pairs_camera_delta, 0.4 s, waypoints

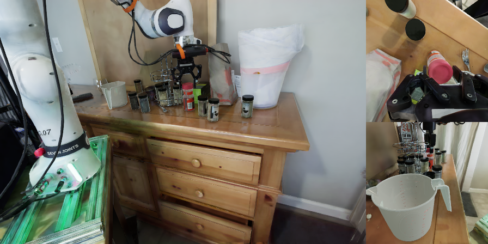R 22 -164 834, 8 89 45, -99 12 -4, 62. Camera 348, -9 -89 -45

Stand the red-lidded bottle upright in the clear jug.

position x=-1 y=-3 z=-1 rotation rx=-0.3 ry=+0.4 rz=-0.1 grip=-50
